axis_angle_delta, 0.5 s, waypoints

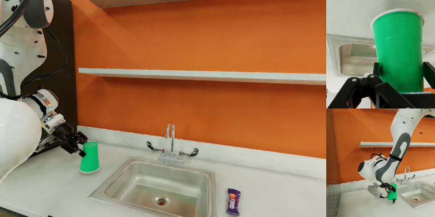R 484 174 227, 25 -70 -67, 95 31 4, 67. Camera -100 -353 560, 95 27 -16, 28 -96 4

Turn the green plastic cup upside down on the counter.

position: 1.1 0.1 -2.7; rotation: -1.00 -0.07 0.02 6.7; gripper: 6.8
